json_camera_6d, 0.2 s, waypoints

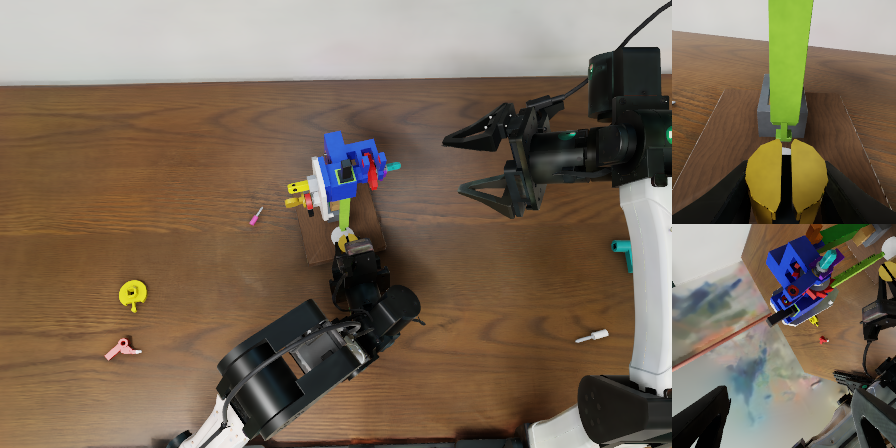R 153 -72 633, -81 0 58, 39 75 54, 69. L 23 40 928, -23 -79 57, 97 -23 6, 36. Camera 932, 0 -38 -93
{"right": {"position": [0.153, -0.072, 0.633], "rotation": [0.437, -0.665, 0.605, 0.386, 0.747, 0.541], "gripper": 0.069}, "left": {"position": [0.023, 0.040, 0.928], "rotation": [-0.081, -0.565, -0.821, 0.971, -0.231, 0.063], "gripper": 0.036}}

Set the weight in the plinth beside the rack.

{"right": {"position": [0.153, -0.072, 0.633], "rotation": [0.438, -0.665, 0.605, 0.386, 0.746, 0.542], "gripper": 0.070}, "left": {"position": [0.021, 0.038, 0.931], "rotation": [-0.071, -0.575, -0.815, 0.971, -0.225, 0.074], "gripper": 0.000}}
